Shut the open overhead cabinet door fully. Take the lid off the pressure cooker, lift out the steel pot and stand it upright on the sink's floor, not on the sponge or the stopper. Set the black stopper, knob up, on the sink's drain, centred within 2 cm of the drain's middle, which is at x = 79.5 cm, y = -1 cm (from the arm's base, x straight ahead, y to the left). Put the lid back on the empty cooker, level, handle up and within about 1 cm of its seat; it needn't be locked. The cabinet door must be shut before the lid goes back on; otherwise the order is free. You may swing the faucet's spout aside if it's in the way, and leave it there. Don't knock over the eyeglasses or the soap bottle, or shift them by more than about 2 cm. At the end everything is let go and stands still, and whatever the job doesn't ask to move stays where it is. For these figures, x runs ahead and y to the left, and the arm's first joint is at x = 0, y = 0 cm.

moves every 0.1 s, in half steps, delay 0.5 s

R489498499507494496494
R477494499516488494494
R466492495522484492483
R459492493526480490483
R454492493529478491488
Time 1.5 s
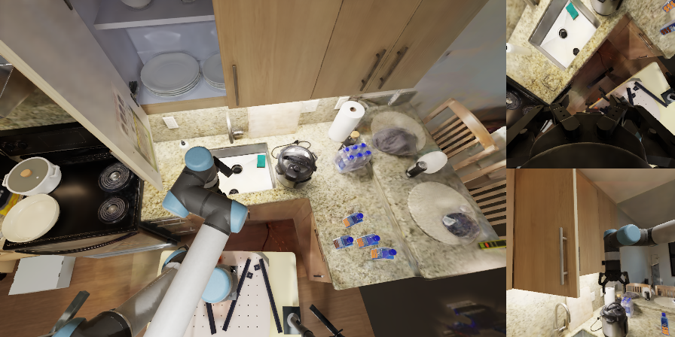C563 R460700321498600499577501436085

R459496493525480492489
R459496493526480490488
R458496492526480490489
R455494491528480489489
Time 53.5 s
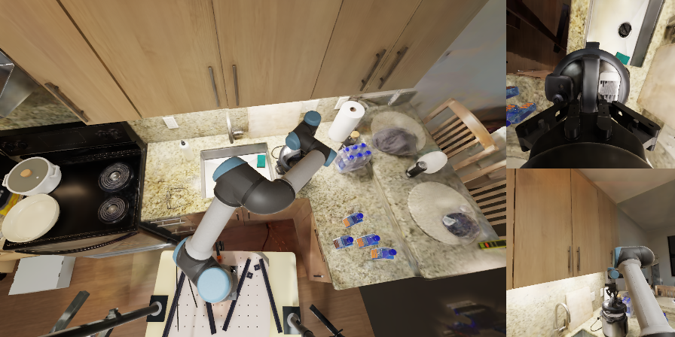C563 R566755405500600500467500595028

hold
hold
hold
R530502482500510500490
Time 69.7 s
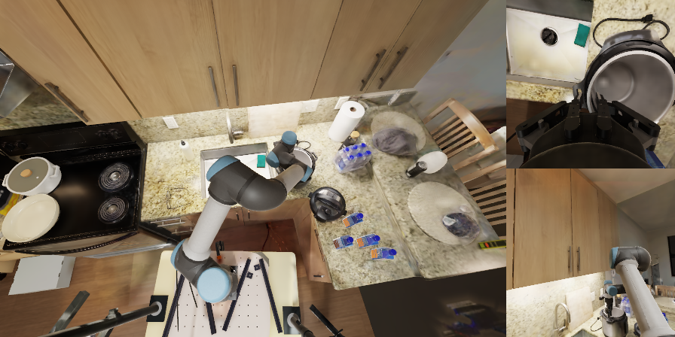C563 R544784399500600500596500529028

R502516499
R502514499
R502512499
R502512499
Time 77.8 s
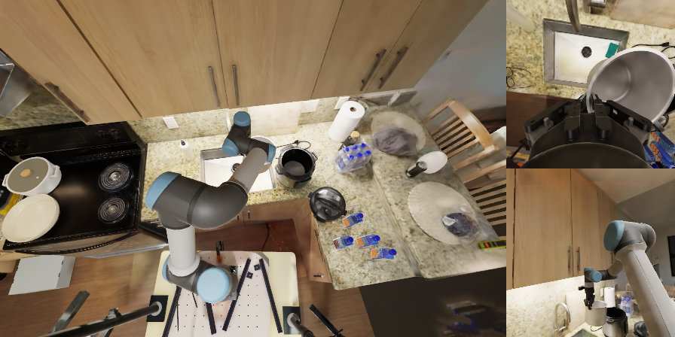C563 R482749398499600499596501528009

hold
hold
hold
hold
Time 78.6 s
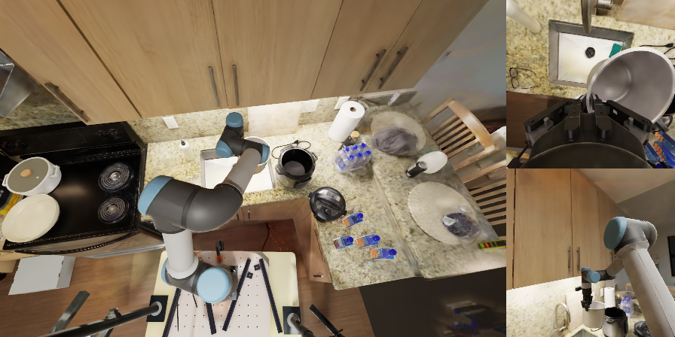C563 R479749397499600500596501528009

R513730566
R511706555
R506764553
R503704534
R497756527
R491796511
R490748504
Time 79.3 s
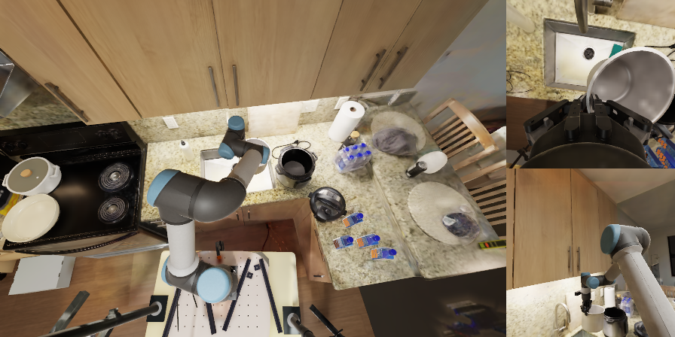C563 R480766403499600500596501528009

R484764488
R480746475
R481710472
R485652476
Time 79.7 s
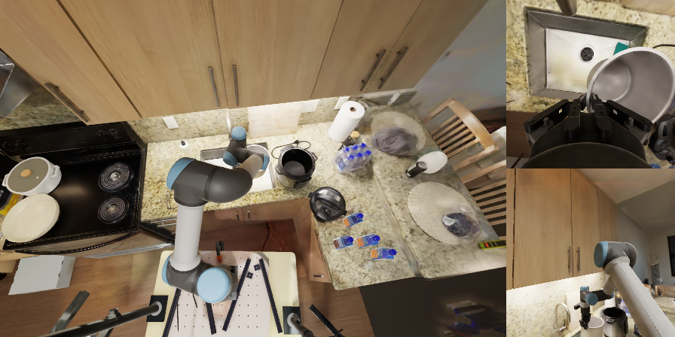C563 R481793408499600500596500528009

R489598481
R492556488
R495532491
R496520493
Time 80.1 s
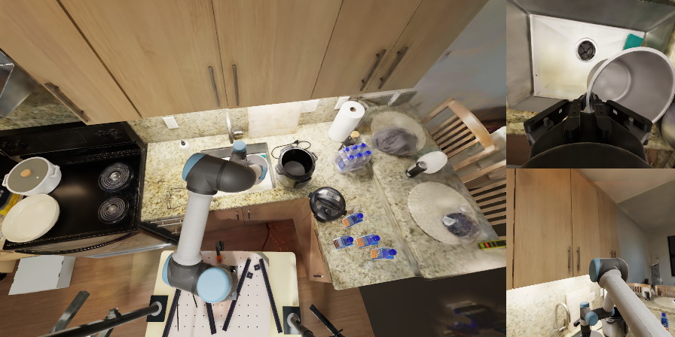C563 R479824407499600500596500528009

R496514495
R496510495
R497506497
hold
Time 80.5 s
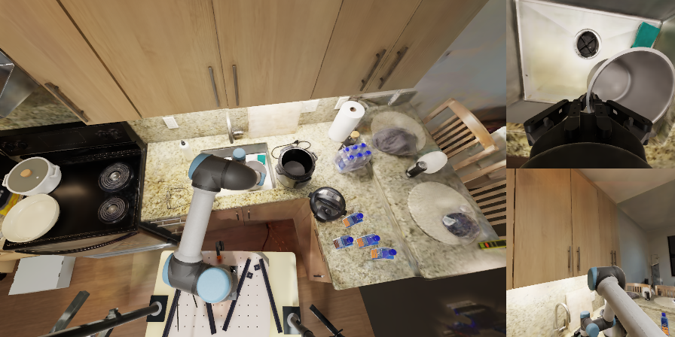C563 R478834405499600500596500528009

hold
hold
hold
hold
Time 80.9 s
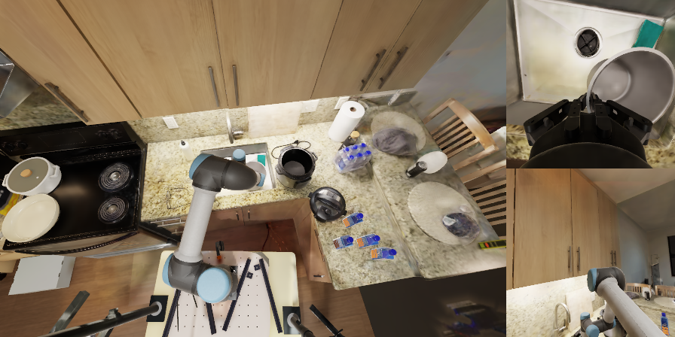C563 R478836404499600500596501528009

hold
R501510502502500496491
R501522502503500492491
R501532502504500489491
R501538502504500489491
R502540499504500489491
R502536499502500490491
R502534499502500493491
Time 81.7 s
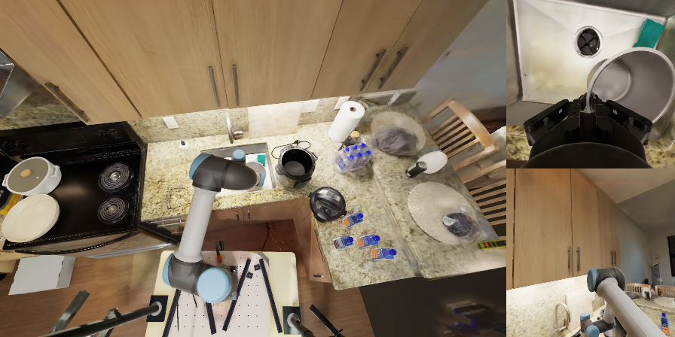C563 R478836404500600500596500528009

R500524500502500496527
R500516500500500497527
R500510500500500500527
R500506500500500500527
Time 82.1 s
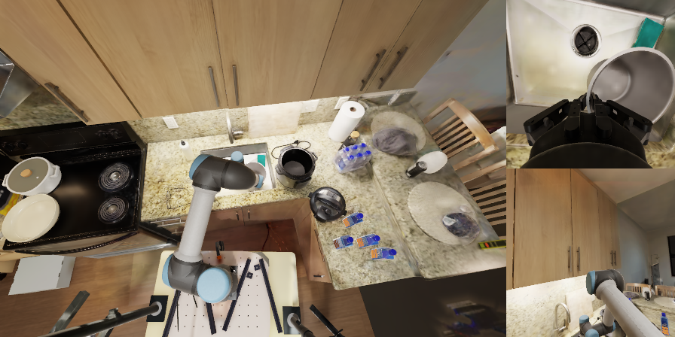C563 R478841404505600501596495528009

R500506497500500500517
R500506497
R500504497
R500504497
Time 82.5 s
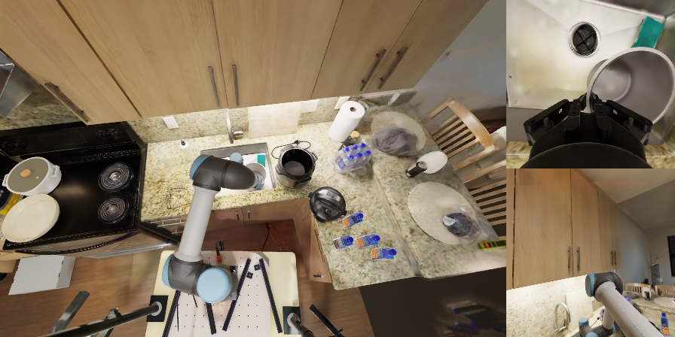C563 R478843405507600502596493528019

hold
hold
hold
hold
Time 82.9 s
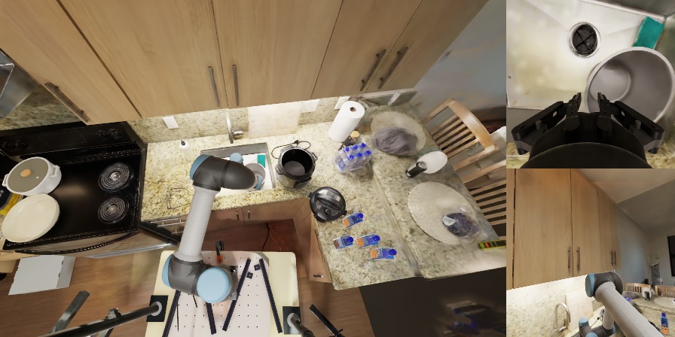C563 R478843405507600502596493528036

hold
R499488498498500504500
R500476497497500508500
R500464497496500511500
R502458499496500511500
R502452496498500510519
R503448495498500507519
R503446492500502506519
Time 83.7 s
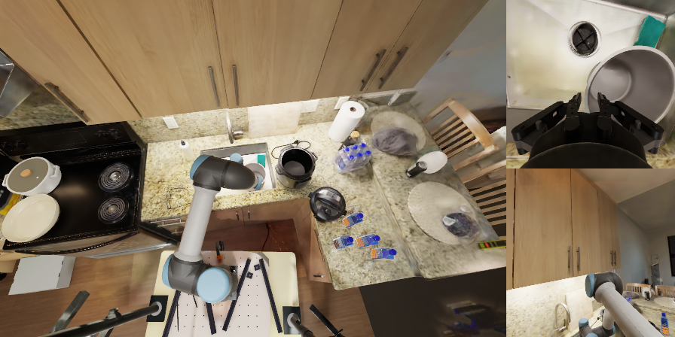C563 R478844404506600502596494528036

R503444492500502503519
R505444490500502503506
R505454493
R505466496
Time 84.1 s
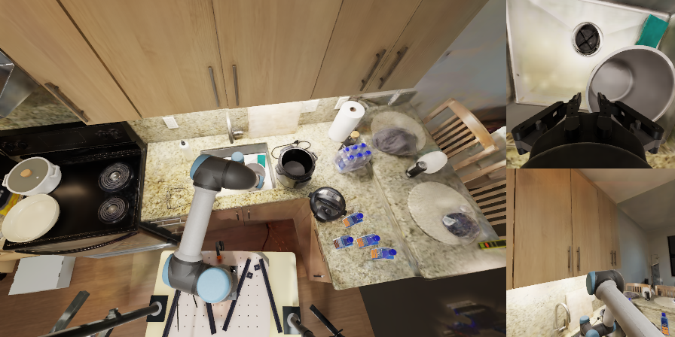C563 R478840403501600500596499528036

R503476500
R501484502
R503488503
R503490503
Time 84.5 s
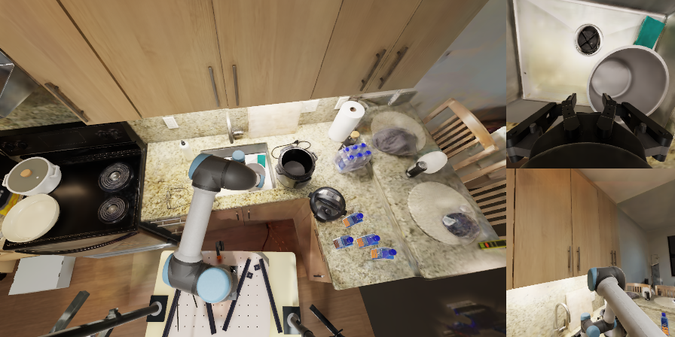C563 R478834402500600499596500528055

R501494502
R501496502
hold
hold
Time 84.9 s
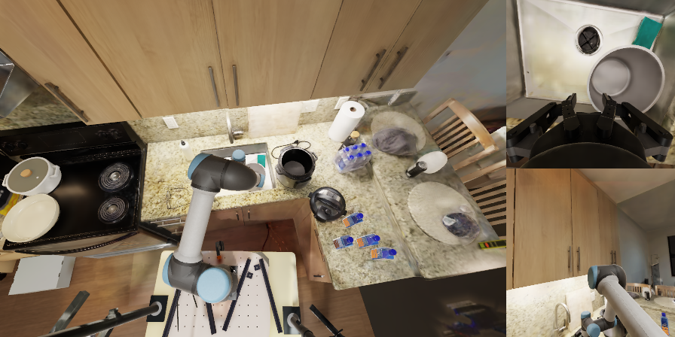C563 R478832402500600499596501527055

hold
hold
R507494502500498500500
R529470506500494500500
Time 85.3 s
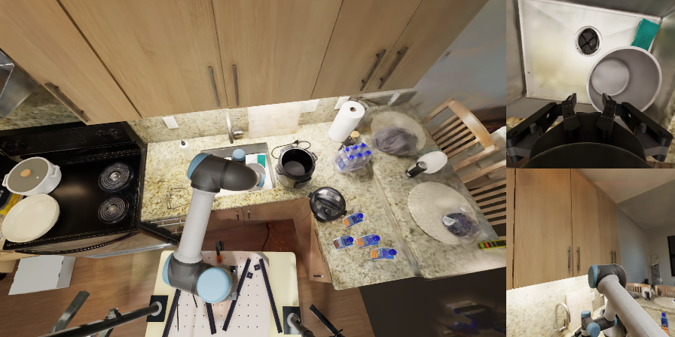C563 R478831402499600500596501527055

R564432513500488500500
R605386517500480500500
R646340515502472499500
R682296508502466499500
R650332504502472499500
R665306488502468499500
R678286469500466500500
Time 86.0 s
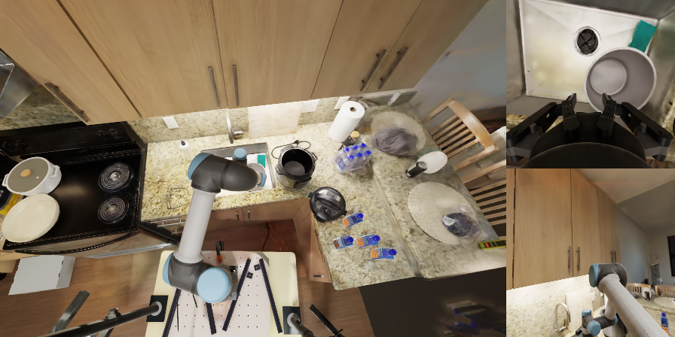C563 R483826402499600499595501530055

R642326471500472500500
R655300452500468500500
R657286434500466500500
R624328444502472499500
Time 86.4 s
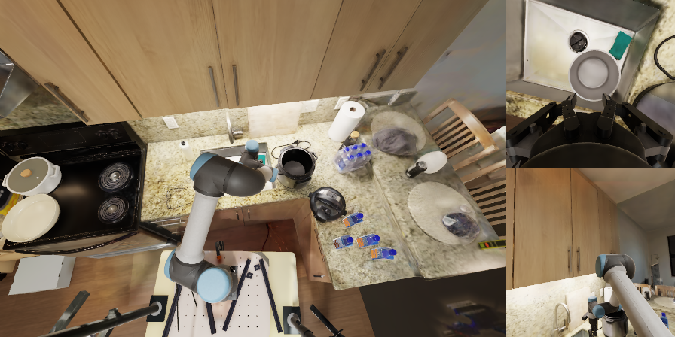C563 R502805403500600500591501542055

R628316428502470499500
R620316419502470499500
R612316410502470499500
R598332411500472500500
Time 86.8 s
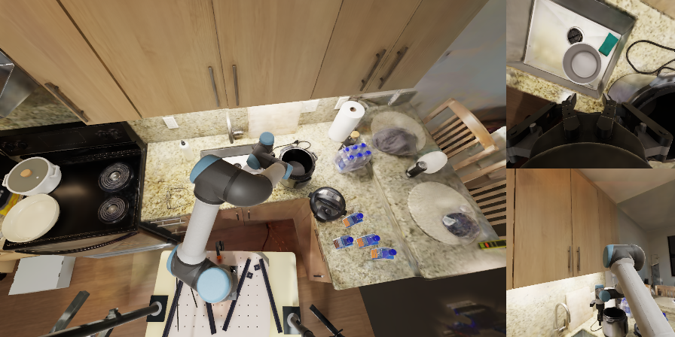C563 R520782399499600499584501554055

R573368428500478500500
R549412452500486500500
R529448472500492500500
R515472487
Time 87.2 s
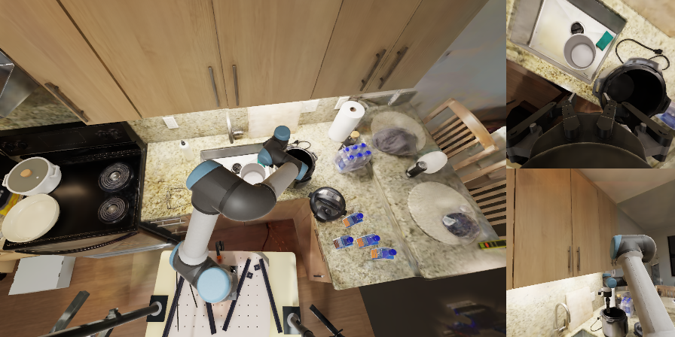C563 R536760390499600500577501564055

R509484495
R506490500
R504494502
R503496503
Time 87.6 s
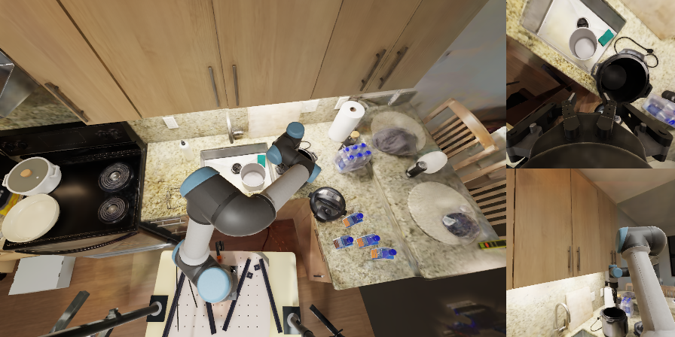C563 R544746381499600499571501570055

hold
hold
hold
hold
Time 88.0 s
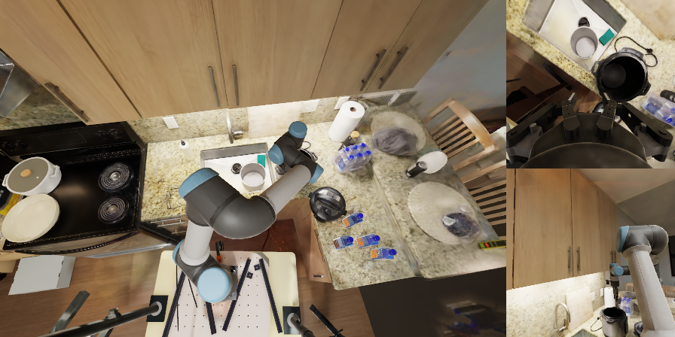C563 R545744381499600499570501571055

hold
R518512500
R570540497500494500500
R645582490500486500500
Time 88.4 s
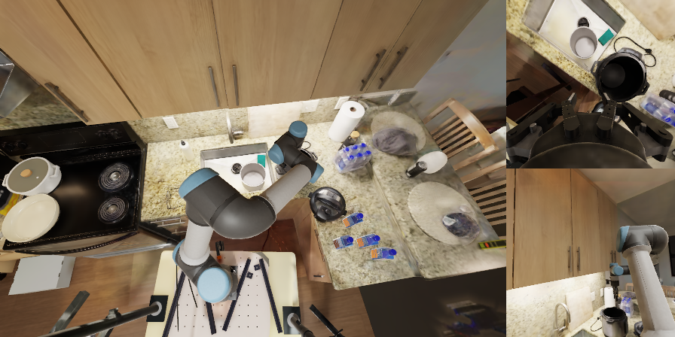C563 R545744381499600500570501571055

R726636472500476500500
R699622472500480500500
R746662447500474500500
R685626453500480500500
R725666423500476500500
R670630436500482500500
R703666404498478501500
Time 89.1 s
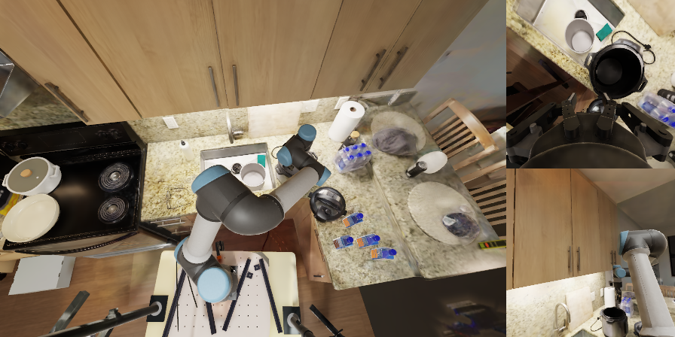C563 R563753380500600500566500575055

R653632422498482501500
R671656398498480501500
R663660389498480501500
R628630409500484500500
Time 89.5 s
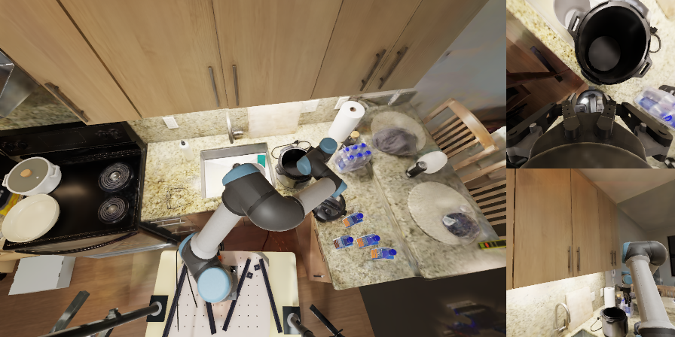C563 R588769373500600500559500581055

R600610420500486500500
R562574446500492500500
R535550467
R518532481
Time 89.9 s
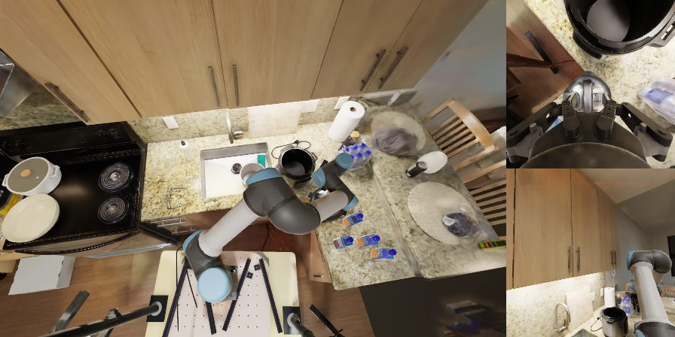C563 R609786363500600500552500585055

R508522491
R503516495
R499514496
R497512497
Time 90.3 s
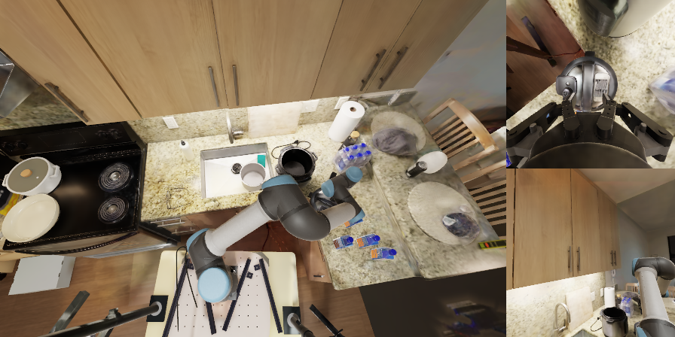C563 R621797354500600500547500588055

R499508498
R499504498
hold
hold
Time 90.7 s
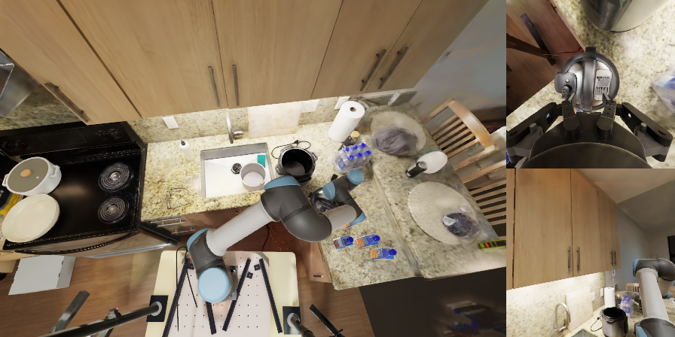C563 R622799353500600500547500588055

hold
hold
R498510501
R498520501
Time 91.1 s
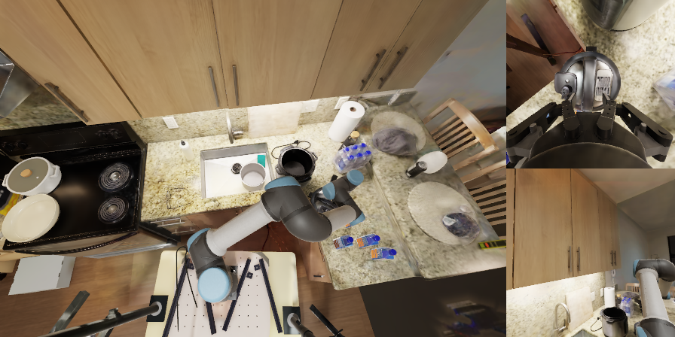C563 R622800353500600500547500588055

R497528500
R497532500
R497526500
R497526500
R497526500
R497528500
R497528500
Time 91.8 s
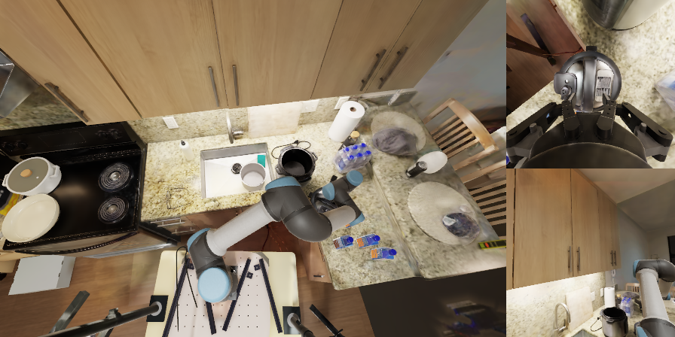C563 R622802353500600500547500588055

R497526500
R498524501
R498520501
R498518501500498500500
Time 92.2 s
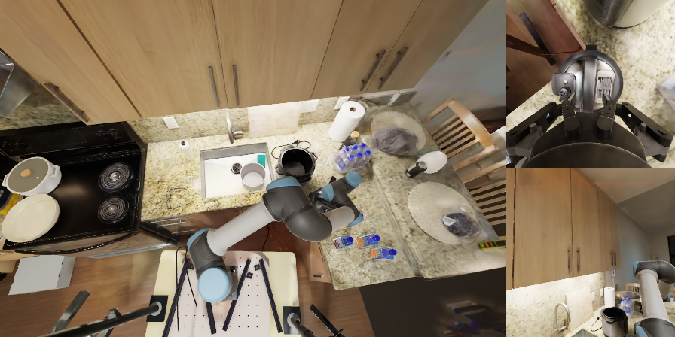C563 R621805353500600500547500588055

R498516501
R500514503
R500512503
R501510502
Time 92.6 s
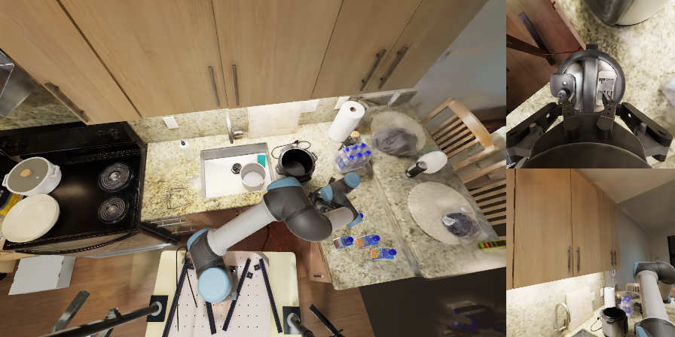C563 R621808353500600500547500588055

R501510502
R501510502
R501508502
R500508503
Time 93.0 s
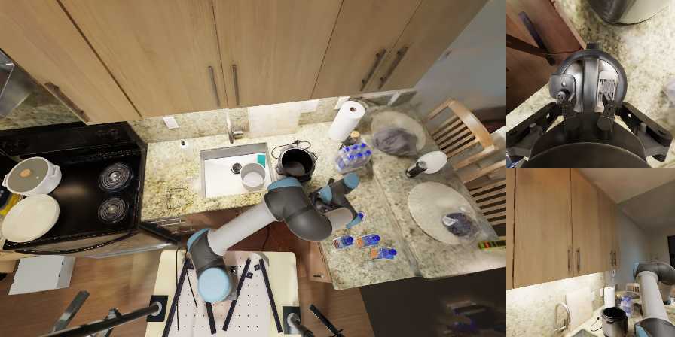C563 R621810353500600500547500589055

R500508503
R501508502
R501508502
R501508502
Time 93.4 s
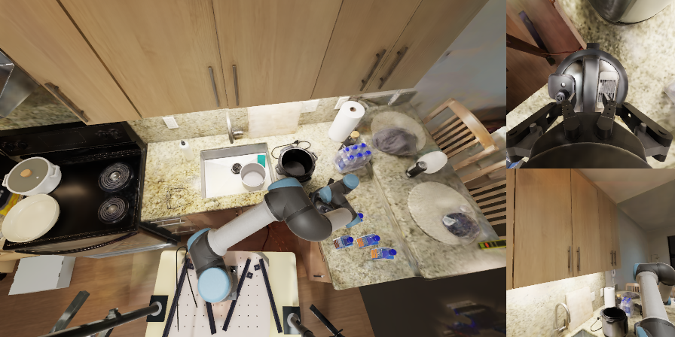C563 R621811352500600500546500589055

R501508502
R501508502
R501506502
R501504502
